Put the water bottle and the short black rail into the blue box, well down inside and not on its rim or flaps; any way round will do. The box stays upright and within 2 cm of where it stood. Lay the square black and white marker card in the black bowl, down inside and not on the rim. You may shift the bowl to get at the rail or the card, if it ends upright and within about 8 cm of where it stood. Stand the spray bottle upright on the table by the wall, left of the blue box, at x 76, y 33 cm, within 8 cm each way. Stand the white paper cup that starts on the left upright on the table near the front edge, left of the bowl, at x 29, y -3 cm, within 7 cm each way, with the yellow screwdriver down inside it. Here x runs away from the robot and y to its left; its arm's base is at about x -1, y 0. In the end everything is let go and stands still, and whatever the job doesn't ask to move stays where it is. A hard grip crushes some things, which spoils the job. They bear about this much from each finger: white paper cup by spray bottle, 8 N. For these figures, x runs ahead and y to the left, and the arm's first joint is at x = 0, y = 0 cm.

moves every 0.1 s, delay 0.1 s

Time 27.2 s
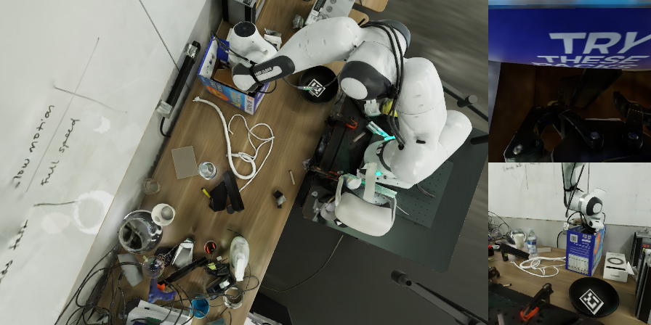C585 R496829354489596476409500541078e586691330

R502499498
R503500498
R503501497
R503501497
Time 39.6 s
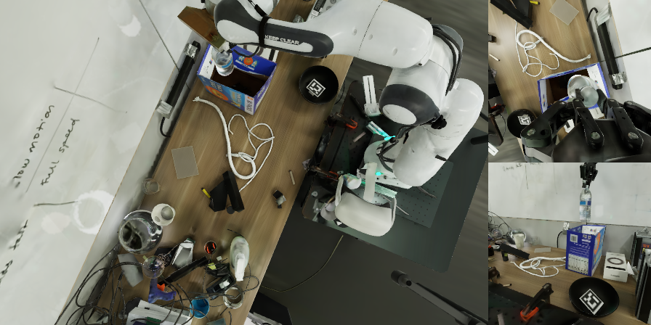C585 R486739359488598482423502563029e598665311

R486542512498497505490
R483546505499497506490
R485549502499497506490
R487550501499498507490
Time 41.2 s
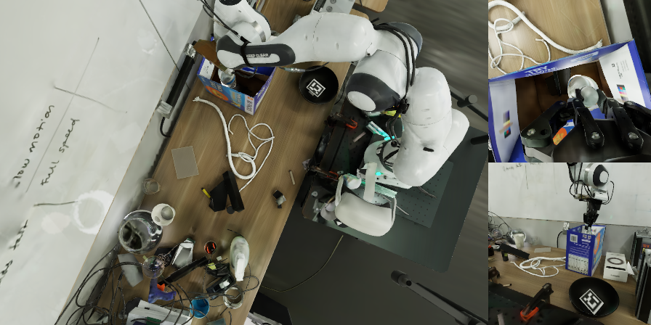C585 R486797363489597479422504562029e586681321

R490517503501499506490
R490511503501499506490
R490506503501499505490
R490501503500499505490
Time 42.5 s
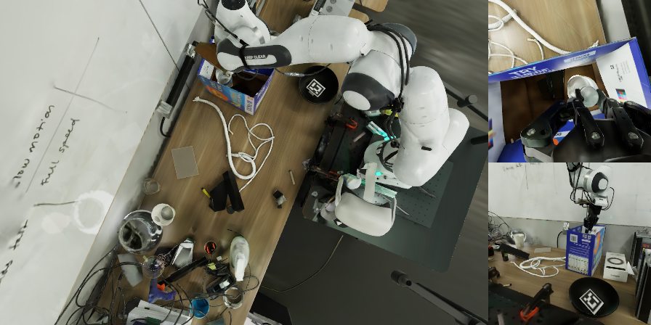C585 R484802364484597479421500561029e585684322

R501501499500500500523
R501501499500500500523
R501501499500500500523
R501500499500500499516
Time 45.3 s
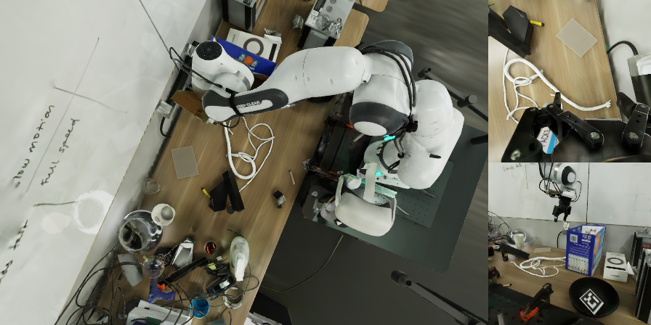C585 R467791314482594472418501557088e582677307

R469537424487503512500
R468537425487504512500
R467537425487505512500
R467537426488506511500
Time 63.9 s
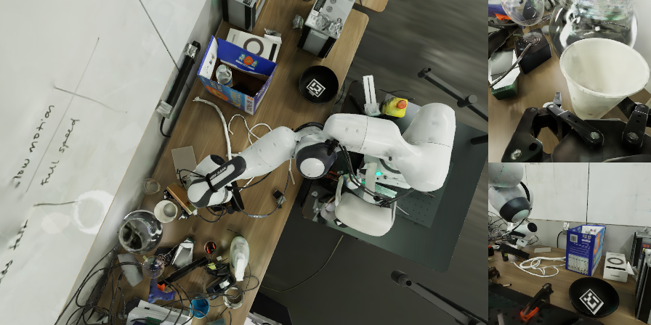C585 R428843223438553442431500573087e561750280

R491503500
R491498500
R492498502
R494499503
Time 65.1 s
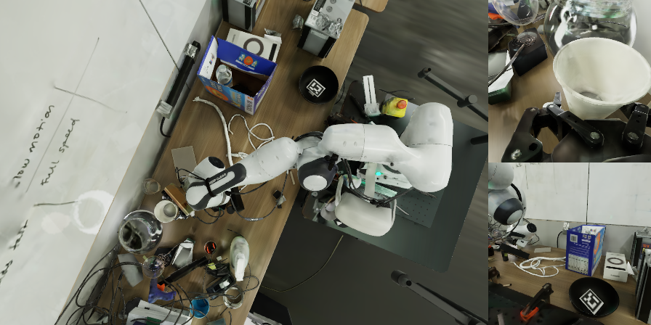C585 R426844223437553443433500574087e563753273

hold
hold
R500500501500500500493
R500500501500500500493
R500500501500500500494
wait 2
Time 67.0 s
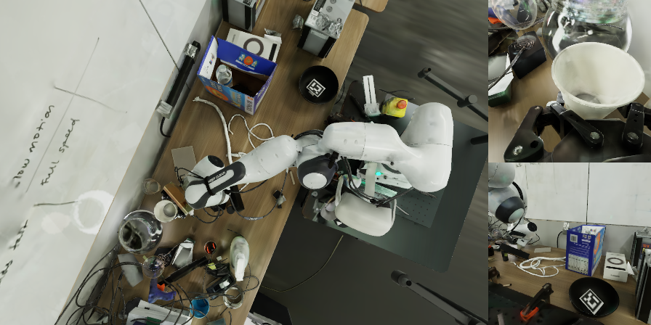C585 R425842224437553443433501574080e562751274

R504480498
R504480498
R505479498e493470510
R505475499e493466512
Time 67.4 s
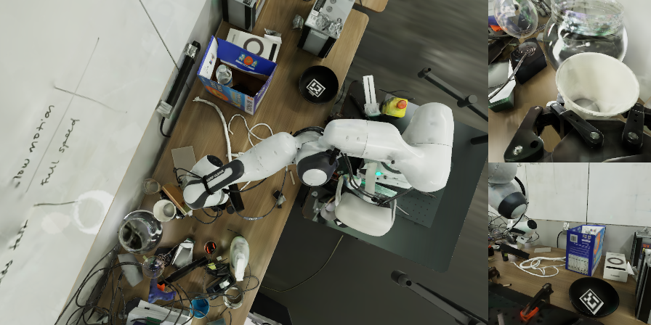C585 R425837223437552443433501575080e561747276

R505471500
R505469501503498500500
R507469502504498499500
R508478503504499499500
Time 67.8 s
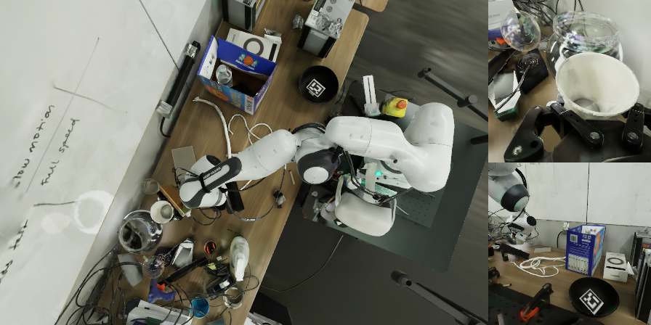C585 R424830222436551442434502575080e559741278

R509487503504499499500
R509495503504499499500
R509499502503499499500
R508499502503499499500
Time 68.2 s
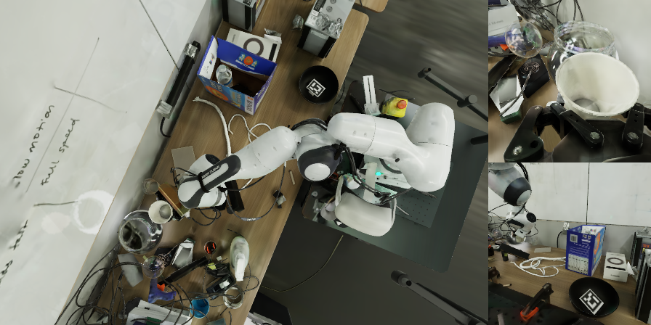C585 R424826223437551442433502575080e559737280

R507497502503499499500
R505496501503499500500
R504496500
R503498499
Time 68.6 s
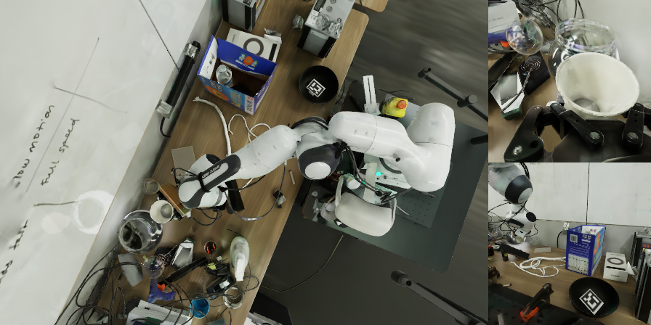C585 R425826223437553443433500574080e559735281

R502500499
hold
hold
hold
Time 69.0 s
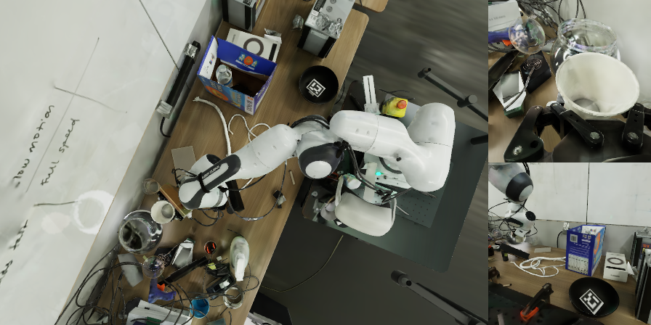C585 R426825223437553443433500574080e558734282

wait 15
R499501499
R510496501499496500500
R521491503499491500500
R541482506499483500500
R560472511499476499500
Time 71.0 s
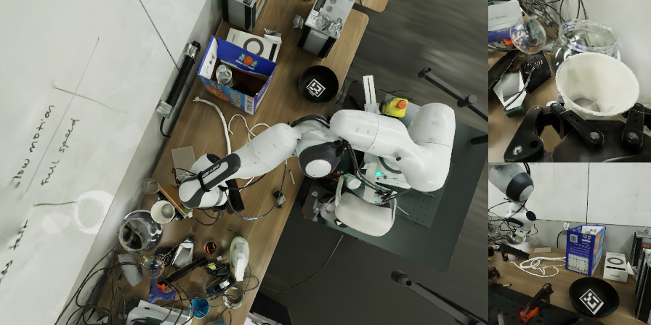C585 R427825223438553442431499572080e559732284

R578462515500469498500
R592456518501465497500
R604456520503463497500
R612461522505462496500
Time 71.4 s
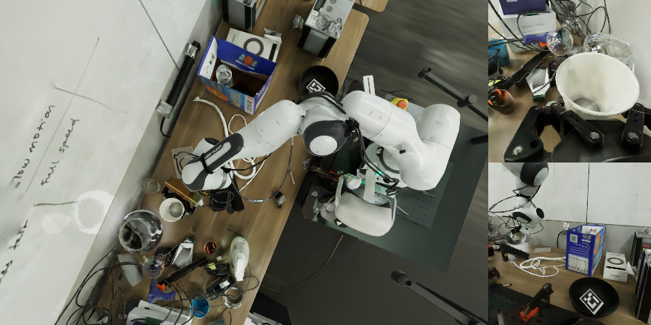C585 R439814225454548425415499552080e561719298

R615465523506462496500
R616468523507463495500
R614468524507464496500
R612468525507464496500
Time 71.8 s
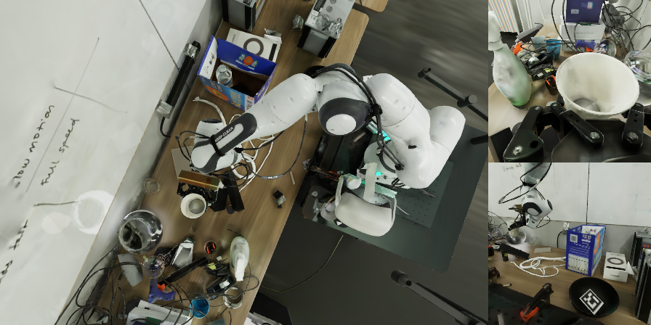C585 R463802229482547414402498519080e568702309

R610468526507464497500
R608468527507464497500
R606469529507465498500
R605471531507465498500
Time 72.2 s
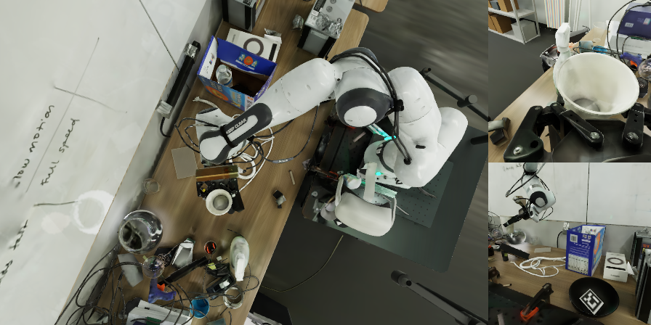C585 R488790234513548413401497483080e576689312

R603476535507465498500
R601481539506465498500
R597490545506465499500
R594496549505465499500e522471491
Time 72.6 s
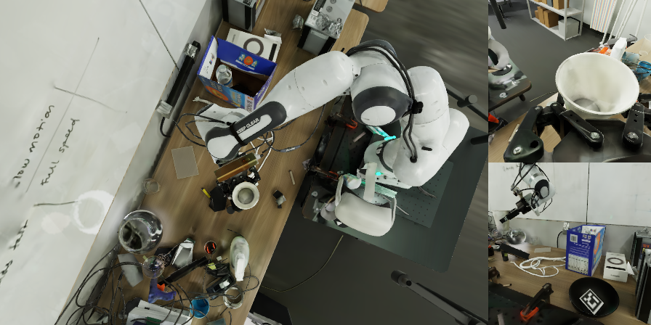C585 R513782241541550424413497450080e582680312

R589506556505466499500
R585514562505466499500
R579524569505467499500
R574530573504468498500
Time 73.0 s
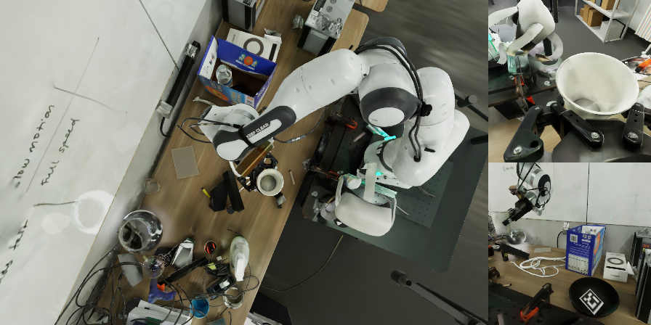C585 R533783254564552443435496424080e585676311

R568535575504470498500
R563539575503471498500
R560541574502472497500
R558542573502473497500
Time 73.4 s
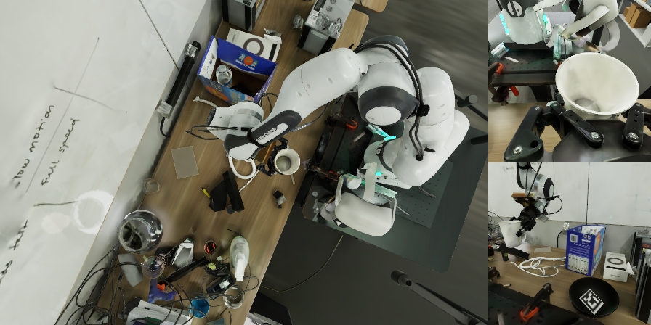C585 R549794274577554466461497408080e585677312

R557542572502473497500
R556543572502473497500
R553543569502473499500e499503503
R551543567501474499500e500502503
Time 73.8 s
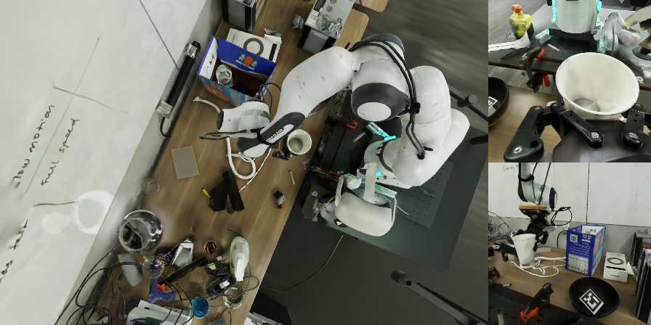C585 R562807295584553488487499401080e583681315

R545541556501478500500
R538539546501481500500
R527540530501487500500
R520542519501492499500
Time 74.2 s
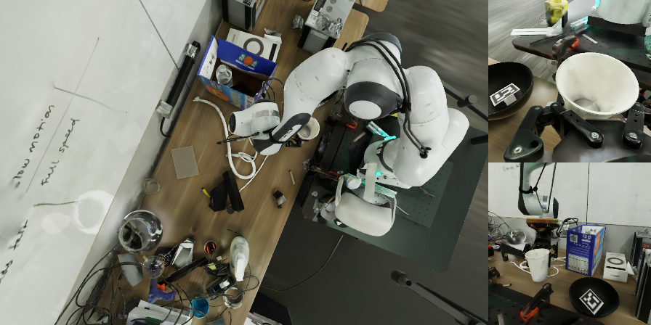C585 R572819310585553505507499400080e581684317

R514539511501495499500
R510536509502496499500
R507532509502497500500
R505529509503498500500
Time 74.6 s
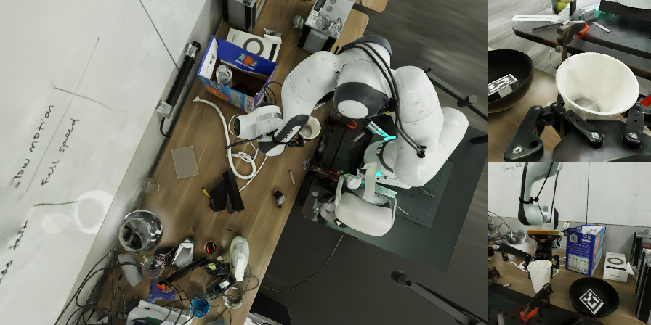C585 R575830311584553508511497401080e578691319

R505527509503499500500
R505526509503499500500
R506526509503499500500
R506525509504499500500
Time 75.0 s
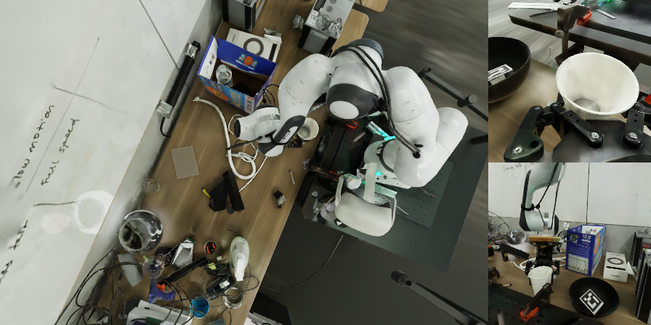C585 R574837311584553508512496401080e575697319

R506519509504499500500
R506512508504499500500
R506507508504499500500
R506503509504499500500
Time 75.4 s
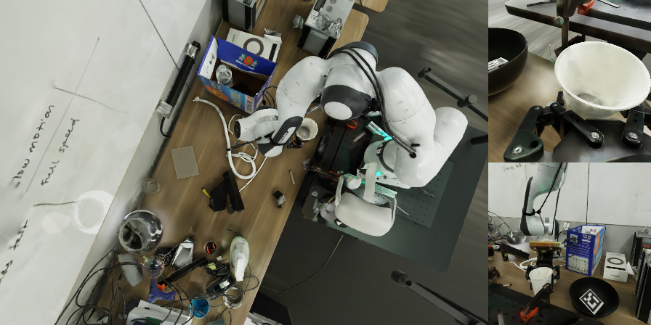C585 R574842311585553508511497401080e574701320

R506502509504499500500
R507502509503499500500
R507501507
R506501504
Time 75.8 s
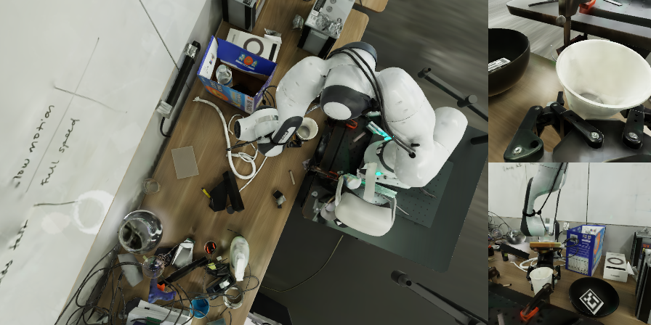C585 R575843313584553509512499401080e573701320

R505500501
R503500499
R502499499
R501498499
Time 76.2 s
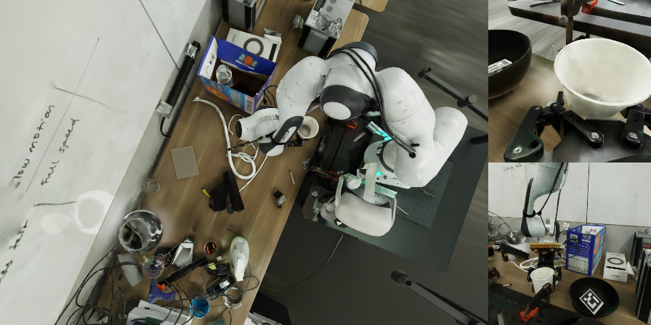C585 R576843314585552510512500401080e573701320

R501498500
R500498500
R500498500
R500498500
R500498500
R500498501
R500498501
R500498501
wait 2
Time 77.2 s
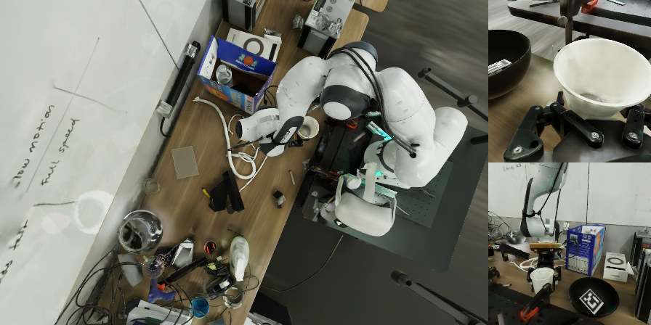C585 R576843314584553510512500401080e573701320

hold
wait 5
R499500499500500500507
R499500499500500500507
R499500499500500500506
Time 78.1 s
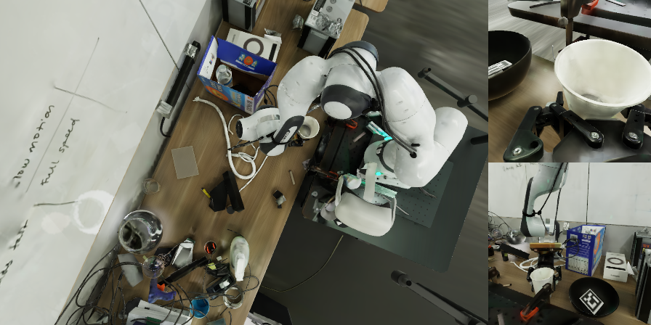C585 R576843314584553510512500401085e574701320

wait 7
R492500499
R484500498
R477500497
R472500497
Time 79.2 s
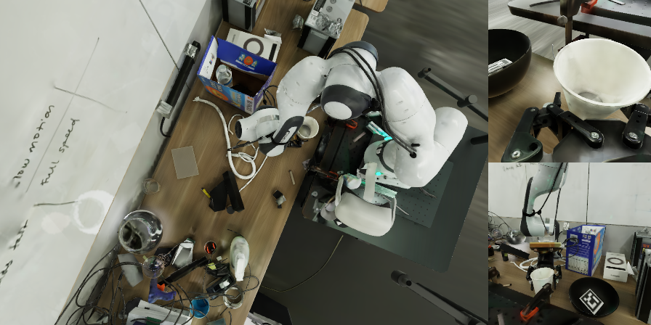C585 R574843313584554510512500401087e573701320

R471499496
R472498495500500496500
R470490493499501496500
R468481492498501496500
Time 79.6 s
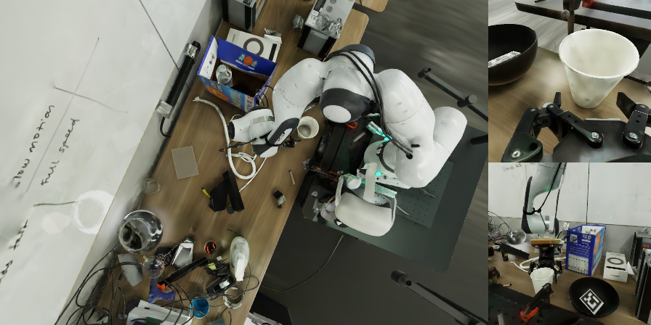C585 R566842313582556512513502401087e572701318

R464469486497503497500
R462459481497506499500
R462454465496512503460
R464452453496517508460
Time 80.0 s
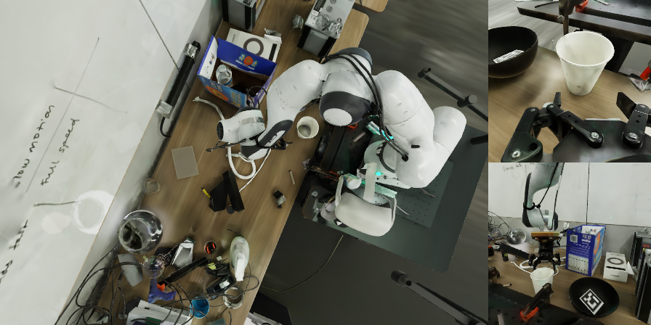C585 R556835309582557508510500400086e572700316

R467452441497522511460
R469453436498525513460
R466461435499527515461
R463467437500528516470e521459488
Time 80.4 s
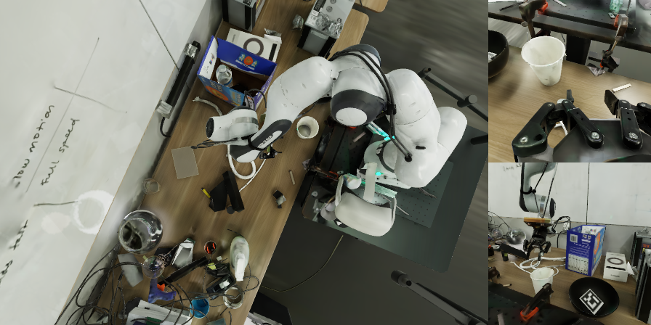C585 R543821291574566490490496401051e575691314

R454478444502528516480e513472486
R446487450503527515489
R437500459504524513500
R430510465503522511500
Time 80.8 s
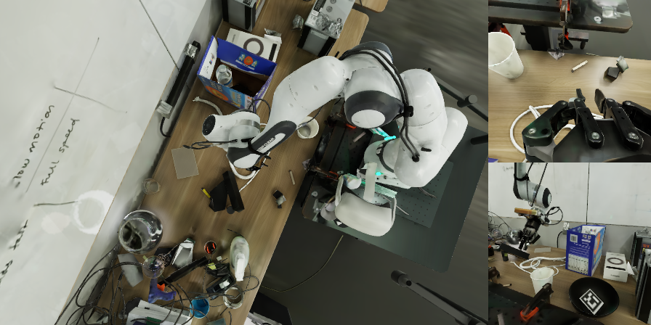C585 R528815274556578473464493407026e579683311

R424518470503521509500
R418524472502520508500
R414530474502520508500
R413534474502520508500
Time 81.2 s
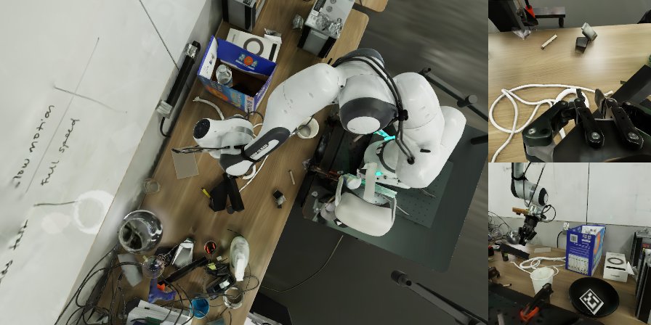C585 R507816266539586467448492415026e575687308

R412536475503520507500
R412536475504520507500
R415535477504519506500
R419534478504518506500
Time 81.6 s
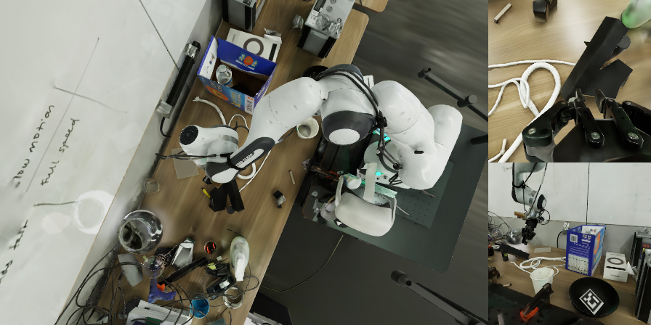C585 R484823258524591465434489426026e567698302

R432530483504515504500
R443528487503512503500
R462522493502508502500
R477518498501505500500
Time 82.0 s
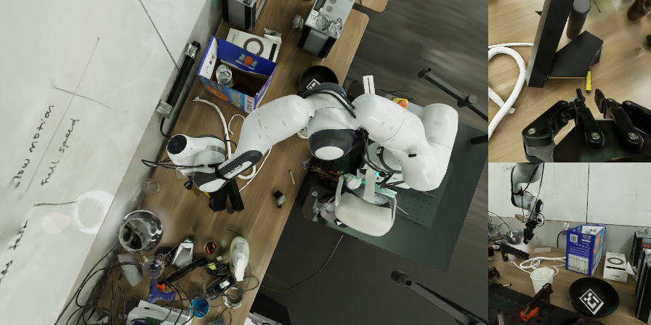C585 R466828252514593466425487435026e562710295

R488514501501503499500
R493511503
R496510502
R498510501
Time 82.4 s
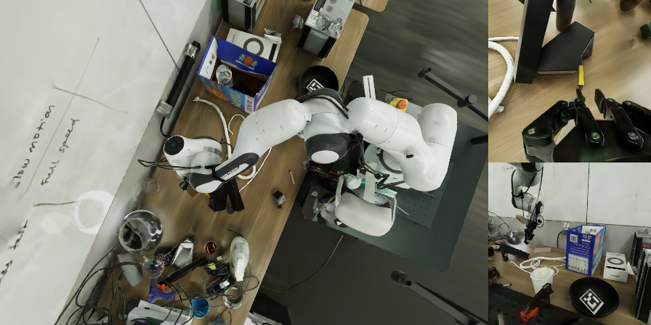C585 R462830252511593465424486437026e560715293

R499508500
R499505500
hold
R499498501
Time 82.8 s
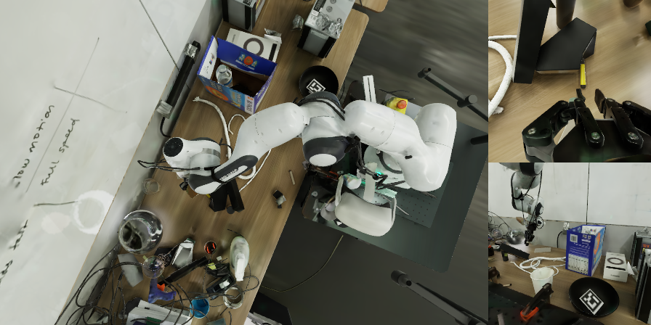C585 R462833252513593467423488437026e560718292

R499497501
R500498500
R501499500
R502500499
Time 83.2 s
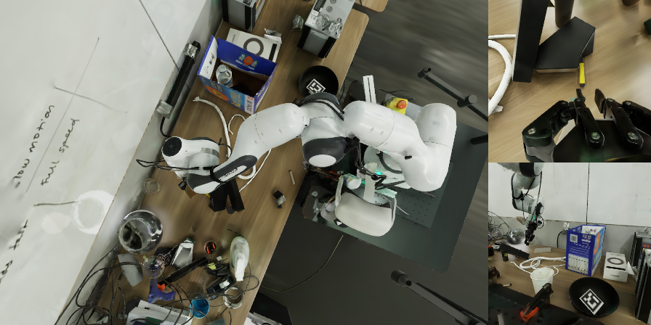C585 R461832252513593466423488437026e560718291

R502500500
R502500500
R502500500
R502500500
R502500500
R502500500
R502500500
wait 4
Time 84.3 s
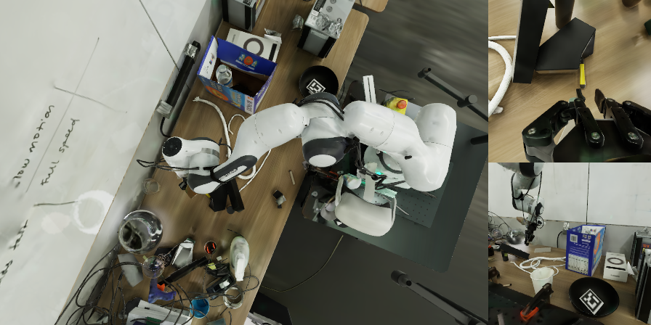C585 R461833252513593466423488437026e560719291

hold
R501508497
R501518493500498501500
R502530488
R501539485
R499541485
R496538487
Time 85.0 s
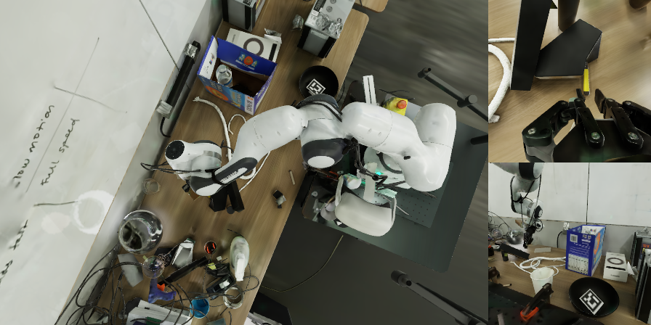C585 R465839249515593466424489436026e559721290

R492530490
R490524493
R488516496501499503500
R487510498501499503500
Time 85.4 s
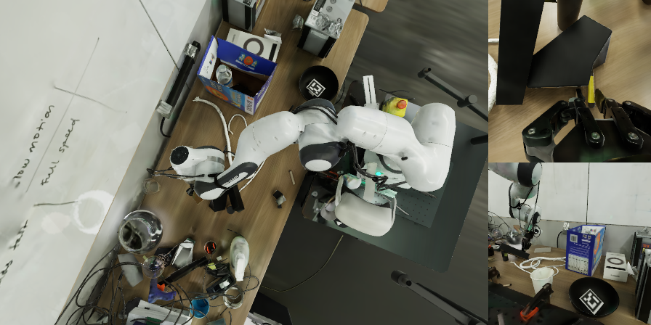C585 R467847246516593466424489436026e559726289

R487507500501499503500
R488506500
R490506500
R491506500
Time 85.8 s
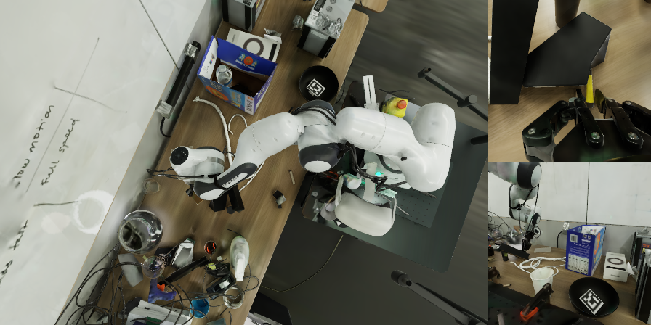C585 R466848246515593465424488436026e559728288

R492505500501500502474
R493503502501500501474
R494501502501500501477
R496499503501500500486
